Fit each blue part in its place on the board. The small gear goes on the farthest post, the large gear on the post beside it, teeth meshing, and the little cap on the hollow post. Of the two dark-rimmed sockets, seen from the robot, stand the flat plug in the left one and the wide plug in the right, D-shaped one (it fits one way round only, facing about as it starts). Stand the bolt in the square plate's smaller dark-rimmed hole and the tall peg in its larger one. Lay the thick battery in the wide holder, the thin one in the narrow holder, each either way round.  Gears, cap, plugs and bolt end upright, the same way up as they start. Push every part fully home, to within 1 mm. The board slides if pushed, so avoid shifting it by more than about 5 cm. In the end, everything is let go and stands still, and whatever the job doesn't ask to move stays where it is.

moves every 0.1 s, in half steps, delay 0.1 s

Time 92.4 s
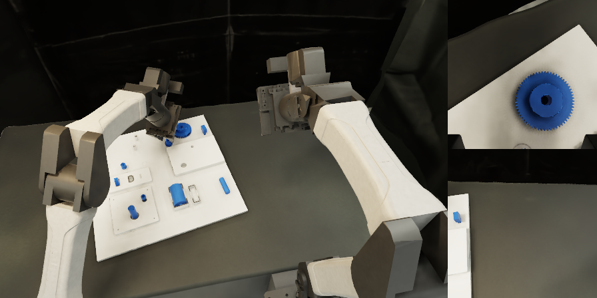C550 R536629377487570570598500518074 L459672405511587548597501476032

hold
hold
hold
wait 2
L500500500501498501468
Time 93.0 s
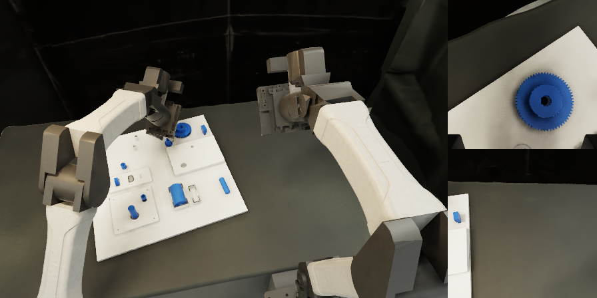C550 R536629377487570570598500518074 L460671405511587549597501476032

L500498500501498501468
L499500499501498501482
L500500500500500500488
L500500500500500500488
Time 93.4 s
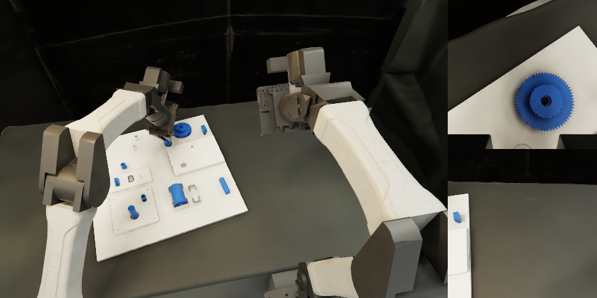C550 R536629377487570570598500518074 L459671405511587549597501476012

L500500500500500500488
L500492500
L500486500503500500490
L500474500
L501464499507500498490
L494452497507498498490
L489442497507496498490
L467424493504492499490
L450414491503488500490
L416418488506480500490
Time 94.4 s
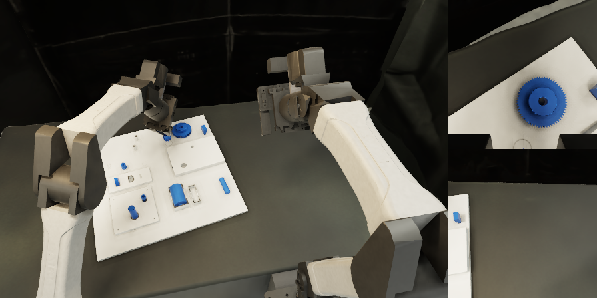C550 R536629377487570570598500518074 L459664405512585551597500477012

L384424488508474500490
L374460489508472500490
L380502489506472500490
L418546501501482501490
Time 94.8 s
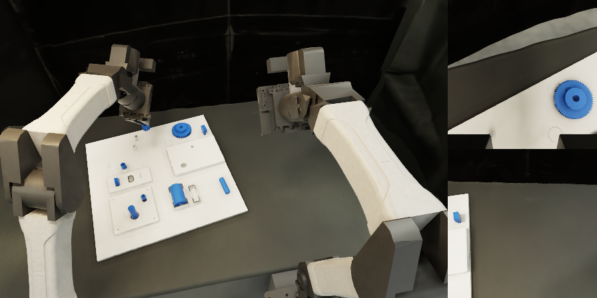C550 R536629377487570570598500518074 L444653403506583556599500489012

L454566516501492501490
L476556524506496503490
L485552530507500501490
L488550524
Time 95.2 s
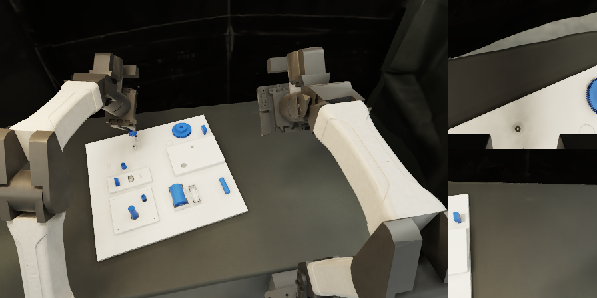C550 R536629377487570570598500518074 L436657402503583556600500495012

L489548520
L490546516
L490550510
L489552509
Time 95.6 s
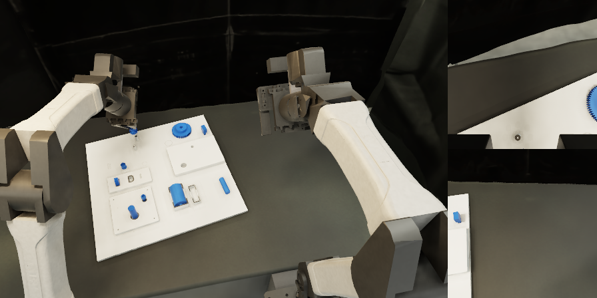C550 R536629377487570570598500518074 L436657404503581559600500495012

L489552506
L489552506
L489550506
L489544503
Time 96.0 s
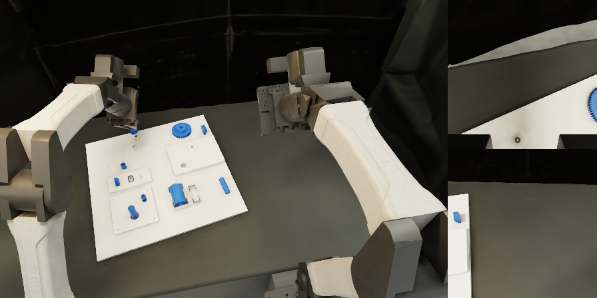C550 R536629377487570570598500518074 L436659405503581559600500495012

L490528502
L494506503
L500492506
L501490504
